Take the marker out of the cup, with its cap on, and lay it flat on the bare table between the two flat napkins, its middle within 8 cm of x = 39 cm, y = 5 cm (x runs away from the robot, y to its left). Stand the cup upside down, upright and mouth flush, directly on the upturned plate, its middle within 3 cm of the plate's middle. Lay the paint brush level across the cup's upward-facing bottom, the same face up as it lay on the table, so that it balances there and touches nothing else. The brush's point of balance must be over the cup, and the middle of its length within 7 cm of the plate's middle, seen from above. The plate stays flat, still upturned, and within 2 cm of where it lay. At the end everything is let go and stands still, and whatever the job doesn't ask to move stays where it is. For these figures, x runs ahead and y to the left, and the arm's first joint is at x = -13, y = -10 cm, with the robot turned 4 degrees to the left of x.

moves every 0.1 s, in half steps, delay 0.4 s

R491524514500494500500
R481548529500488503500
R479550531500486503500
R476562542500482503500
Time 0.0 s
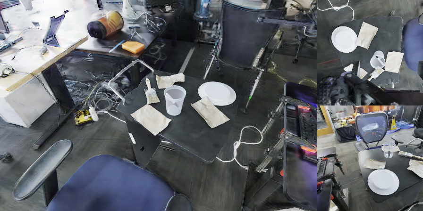C544 R559508348505599515438514423089e675447323

R473568547500476503500
R467574553501472504500
R466580557503468506500
R466582557501466507500
R467582556501464507500
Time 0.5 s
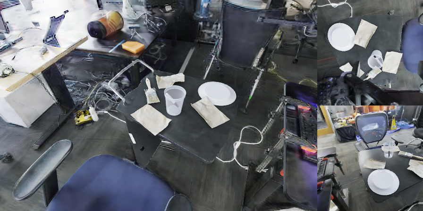C544 R556517352502599514444513418089e673447324

R467582556501460507500
R466580554501458510500
R469574549503460509500
R469574546501460510488
R468576544501458510488
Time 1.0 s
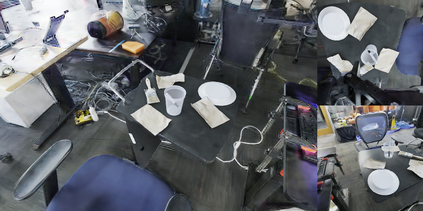C544 R550532362496599512460509409089e669446327

R469566540498462510490
R468570539498462510492
R465572539494460511493
R467564532494464511494
R465570533494464511493
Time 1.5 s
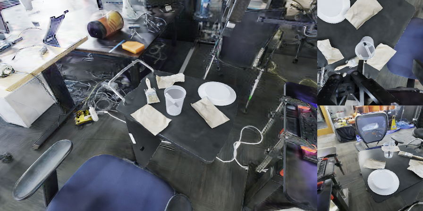C544 R545546370488599510482508402076e663446332

R462574536493462513492
R464566532494464511495
R462570536494464511492
R459574538495462513492
R459568536495466513492
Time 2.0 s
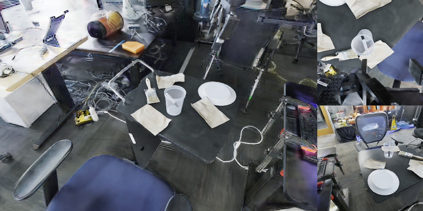C544 R541557376482598505502505400064e656446337

R455572540495466513491
R449574542495464513492
R446576545494464514493
R445580549495466513492
R443586551495468513491
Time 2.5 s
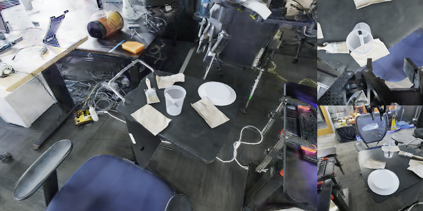C544 R537571382476597496523501403053e645448343

R442586549495470513493
R441586542495472513495
R442580538497476511495
R447570534497480511500
R450558528498486510500
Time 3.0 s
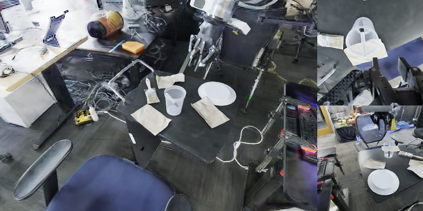C544 R532585387473595486543499410036e632454350

R453546523498490510500
R457536519500494508500
R463528516500496508500
R467522515501498507500
R471518513501498507500
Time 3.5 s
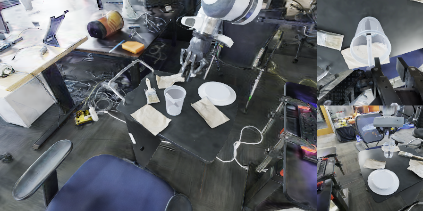C544 R527599392472594480554498416031e621462358

R473516512500498506500
R474516511500500506500
R474516511500500506500
R476512509501500507500
R477508511501500507500
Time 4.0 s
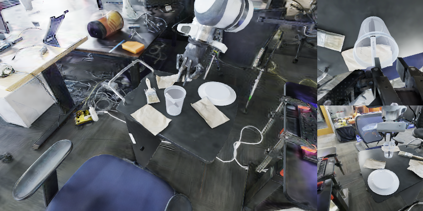C544 R524605392472594479556498417031e617466361

R480502511501500507500
R481498512500500506500
R481498512500500506500
R483498511500500506500
R484500509
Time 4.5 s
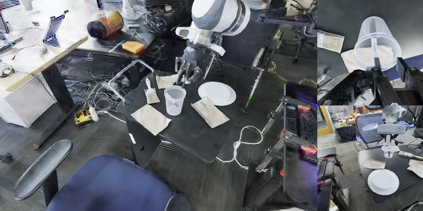C544 R523607392472593478556498417031e615468363

R490500507
R494502503
hold
hold
hold
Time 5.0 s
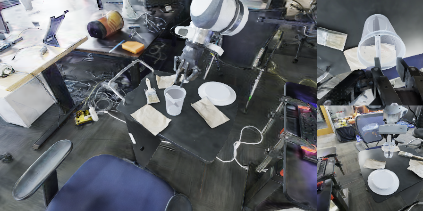C544 R521607394470593478556499417031e615468363

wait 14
R492518497500496500500
R480536494500492500500
R473556489500490500500
R465574486500490500500
R461582488501494501500
R461584488
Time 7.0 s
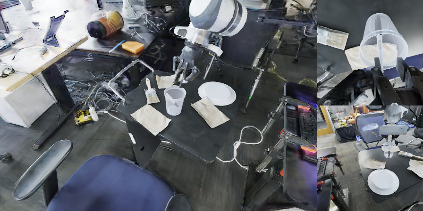C544 R521608394469593478557499418031e614470364

R463572491
R466558493
R472536499499498501492
R477520502500498503492
R482510504500498503494
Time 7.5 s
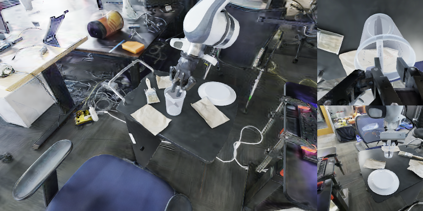C544 R518618390471593477560499420031e609476367

R484506501
R487506501
R489508500
R490508501
R493508501
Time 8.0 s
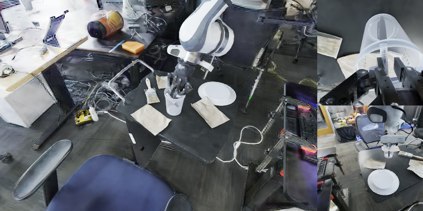C544 R515623390471593477560499420023e605480368

R496506501
hold
hold
hold
R501498499500500500477
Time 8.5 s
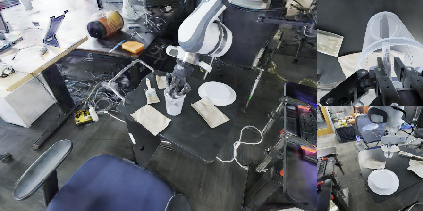C544 R514624390470593477561500421023e605481368

R501498499500500500477
R503498500500500500480
R503498500500500500489
R503498500500500500490
R503500500501500499490
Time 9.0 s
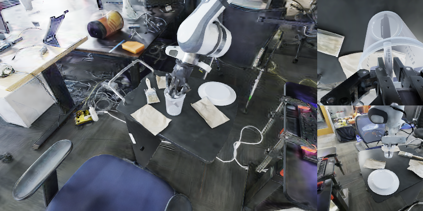C544 R514624390470593477561500421016e605482369

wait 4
R501476499
R501454499
R500418497
R502390496
R509374489
R515370483496500493490
R519384482496500493490
R522398482497500491490
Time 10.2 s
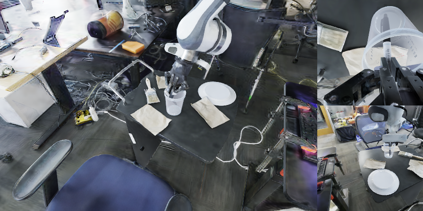C544 R511620391468592478561502421011e606479367

R526422484497500491490
R527438485496500490490
R527460488496500490490
R527476491499502490490
R526488492499502490490
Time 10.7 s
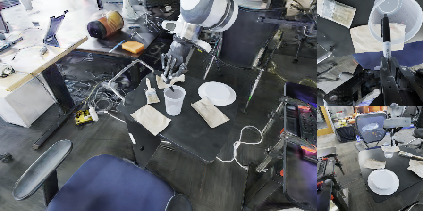C544 R508600390466592478561503421011e612470362

R526492492499500490490
R524492494497500491490
R523492495497500491490
R518490496499502493490
R513490496
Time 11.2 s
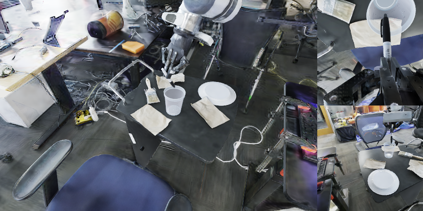C544 R509594389467592478561502421011e615466360

R507494496
R503498497
hold
R499504501
R499504501
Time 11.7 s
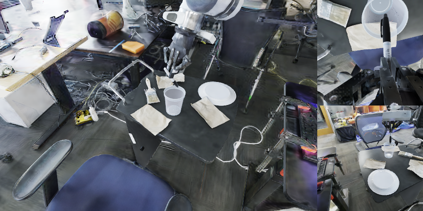C544 R511593388471593477560500420011e616465359

R496502501
R496502501
R496502501
R496502501
R496502501
R496502501
R496502501
R496502501
R496502501
R496502501
R496502501
R496502501
R513502476506492495490
R532500453512486486490
R549506432519478479490
R563506418523474472490
R569508421528474471490
R570510428529474470490
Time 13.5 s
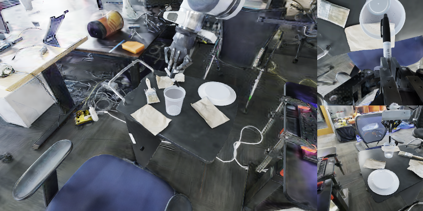C544 R512593387472594478562500421011e616465358

R568516441531474471490
R565524449532474473490
R558532459533474474490
R553538463533474474490
R545546472535472475490
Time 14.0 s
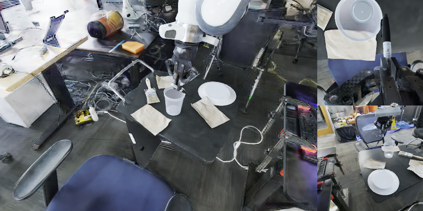C544 R519598374491599491575501434011e615463350

R537556476536472477490
R532564481536472480490
R527570485537474481490
R521574491539474483490
R516576496539474483490
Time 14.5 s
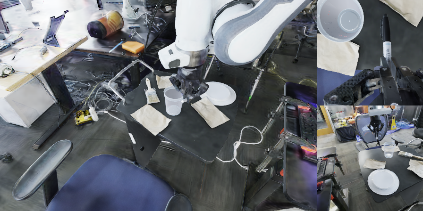C544 R528606365508598516588501452011e611465341

R507584499541474486490
R501590501543474487490
R497568506530482491490
R494570508527486494490
R491572514523488495490
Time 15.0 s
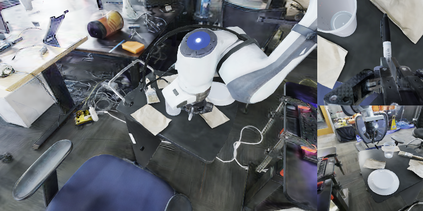C544 R532618362513592538595500468011e605471333

R491572517518492496490
R493574513513496499490
R490562510508500500490
R488548508
R487528507
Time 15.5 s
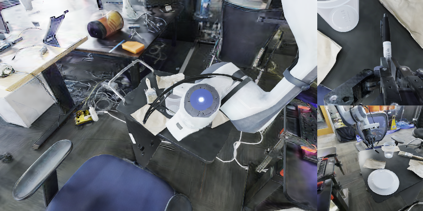C544 R533632362511583555598499481011e596482323

R487514504
R490506501500500503524
R493502501498500504524
R496502501499500501523
R497502500499500501514
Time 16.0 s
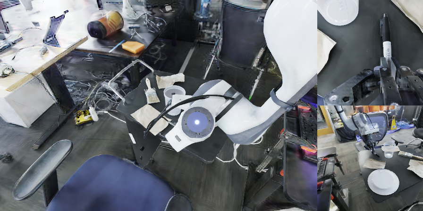C544 R533641363512580559598499482011e592491321

hold
hold
hold
hold
hold
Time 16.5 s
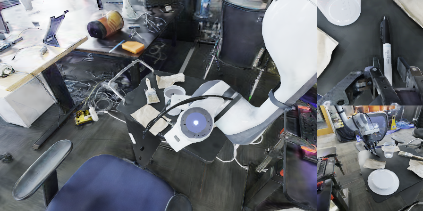C544 R532641363511580559598499482035e591492321

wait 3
R496472504507500499500
R491444508516500499500
R481424515531500495513
R475410518544502491513
R466412519554502490525
R458424520557500490516
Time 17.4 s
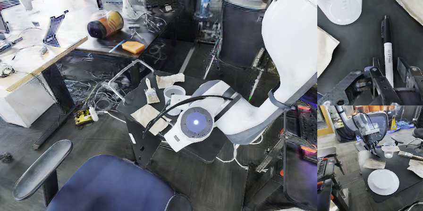C544 R531641364511580560598500483035e592492319

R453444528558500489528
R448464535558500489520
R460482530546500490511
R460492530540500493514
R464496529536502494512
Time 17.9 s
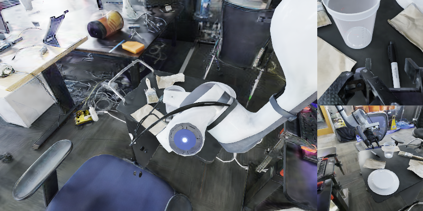C544 R526628367514562577598500482061e592494314

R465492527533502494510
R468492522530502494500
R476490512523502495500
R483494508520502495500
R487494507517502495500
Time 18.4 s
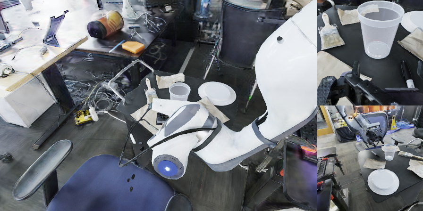C544 R520626373516542590599500483088e589507308

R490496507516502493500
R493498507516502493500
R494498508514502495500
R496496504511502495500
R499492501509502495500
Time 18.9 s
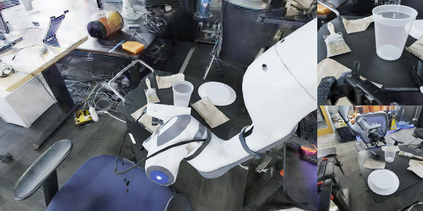C544 R516627376516532593598501483089e587517308

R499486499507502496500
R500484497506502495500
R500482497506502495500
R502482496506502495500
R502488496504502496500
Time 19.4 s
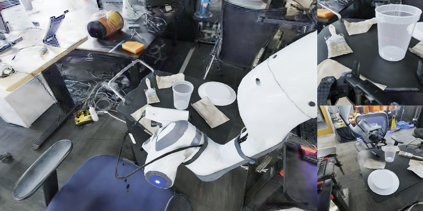C544 R515629378516528595599501483089e587522308

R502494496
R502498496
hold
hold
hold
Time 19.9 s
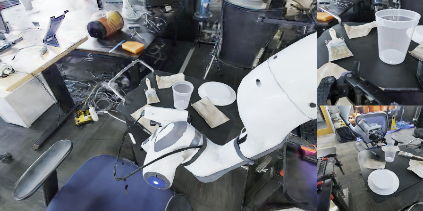C544 R515627378517525595598501482089e587523308

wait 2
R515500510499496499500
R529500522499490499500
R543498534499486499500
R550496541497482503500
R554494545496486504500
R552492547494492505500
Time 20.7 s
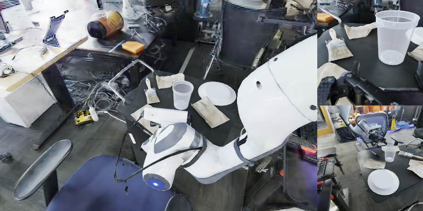C544 R516627378517524596599499483089e587523307

R547494549493496507500
R538498552493498507500
R530504555493498507500
R527510557491498505500
R522512559491498505500
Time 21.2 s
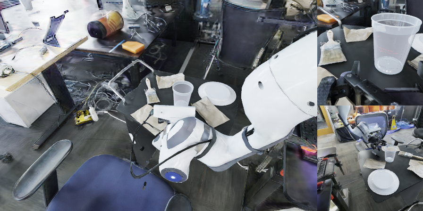C544 R522628387510521597599497490089e587519307

R520514561491500505500
R518516560493500507500
R514518558493498507500
R513518548494498508500
R513518540496498507500
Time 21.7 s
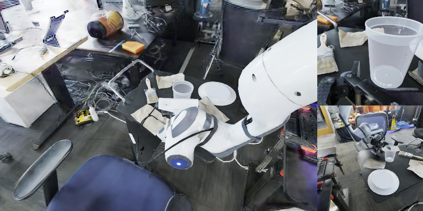C544 R524629396510522597599497490089e587518310

R511514526496498507500
R508512514496498507500
R504510507496496507500
R504508504496496507500
R504508504496498507460
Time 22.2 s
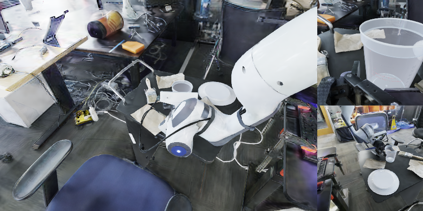C544 R526630405511523597599497489089e585519314

R505508506496498507460
R507506504496498504460
R507504504496498504460
R507504499496500501460
R507504496496500501460
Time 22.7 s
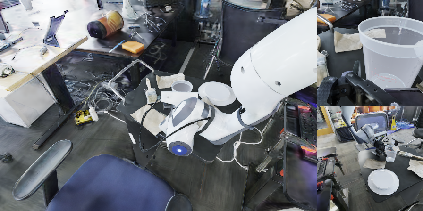C544 R526631406510523597599498490083e585519315

R507504493
R507504493
R506504492
R504504493
R506478495
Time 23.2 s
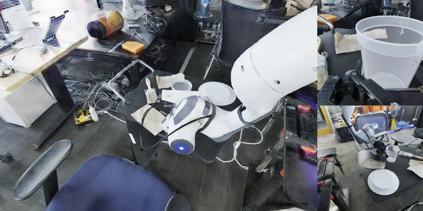C544 R526631407508524597600500491079e585518315

R504454496
R514420500499506499490
R521388508501510499490
R532380516501516499490
R546382522503522497490
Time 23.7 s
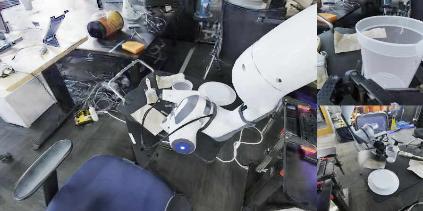C544 R527631406508525596600500491079e586515315

R548408521504520493490
R543434517503518492490
R536456512503514492490
R532466511503514492490
R529468511504512493490
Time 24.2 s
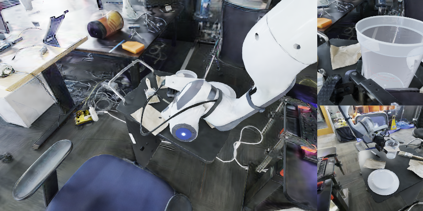C544 R531617408514527595599503485079e588505315

R524468511504512493490
R517468509504510493490
R511468509504510493490
R507470507506510495490
R507470507506510495490
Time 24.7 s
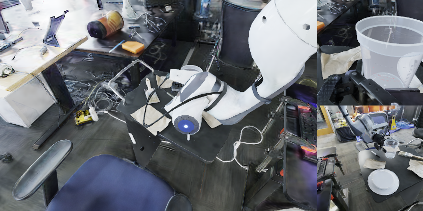C544 R536614409517527595598502482079e589500316

R505470506504510496490
R501476504503506494490
R496482504
R494490503
R494498503
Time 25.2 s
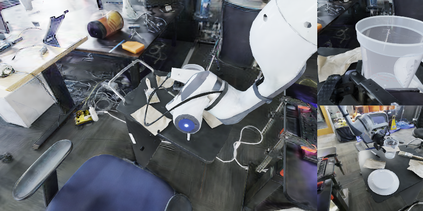C544 R537613410519526594598502479079e589499316

R497504503
R499506501
R499506501
R497506500
R497506500
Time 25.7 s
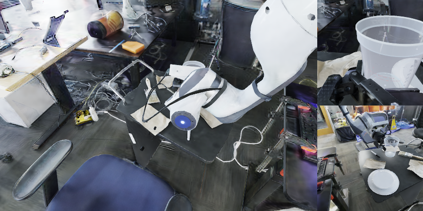C544 R537610410522525594597500477079e590498317

R497506500
R497506500
R497506500
R497504500
hold
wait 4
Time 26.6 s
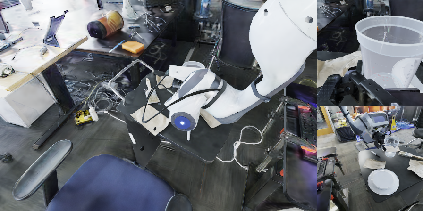C544 R537610410522525594597499477079e589499317

R503498500507510537490
R503498500516520573490
R503498500525530611490
R500498500532534632490
R497500500536536645490
R496502498538536651490
R499502499538538654490
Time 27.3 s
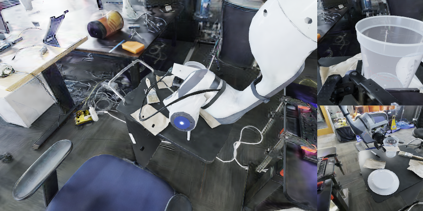C544 R537610411523525594594519472079e589499316

R499502499538538657490
R499500501539538658490
R499500501539538658490
R500498503539538658490
R501498501540536655490
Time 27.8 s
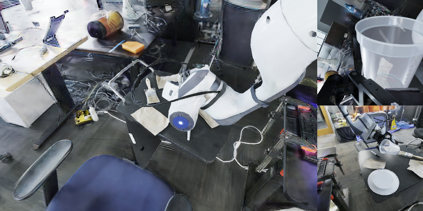C544 R538610410524525594534588468079e590502312

R501496501540536655490
R503496503540536655490
R503494503538534645490
R501492504534532635490
R528488521527526593490
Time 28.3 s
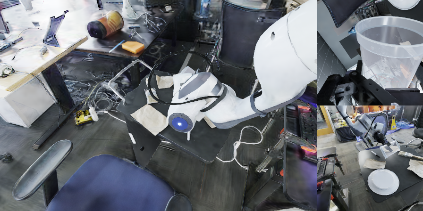C544 R537611410524526594431572498079e591507304

R554482534517520553490
R560482537508514526490
R571480543502518514490
R579480543501522510490
R588480543498526507490
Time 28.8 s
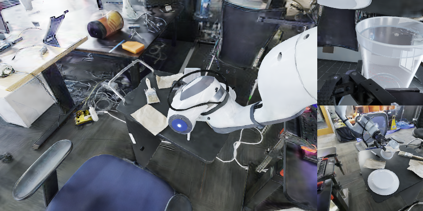C544 R539611410525525593403509524079e592513298

R574482535498520504490
R578480533498524504490
R583478532498528504490
R592478534498534504490
R577478526498528504490
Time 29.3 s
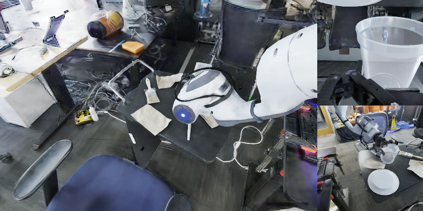C544 R553610419537523590407502537079e592513300

R578486528497526503490
R583492526496526504490
R591498529497528503490
R591518529497526503490
R586536526497524503490
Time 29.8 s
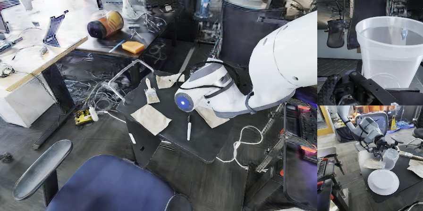C544 R565609426549522584413500550079e589513304

R563534517497516503490
R542542510500510503490
R522548506
R507550502
R499550501498498504490
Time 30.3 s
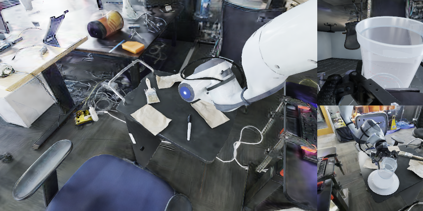C544 R580614433562524575423501563079e587514311

R496548501496498507490
R494546500491498508490
R492546497490500510490
R489556491487500512490
R484562483484500515490
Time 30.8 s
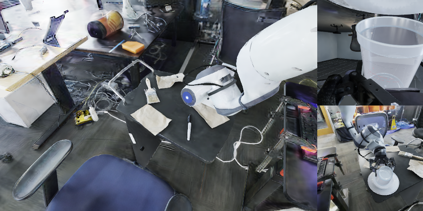C544 R584621432564524573424502565079e585518314

R477568475480500516490
R474572470478500518490
R473574465478500518490
R475568468480500516490
R482552475483502514490
R480552473481500512490
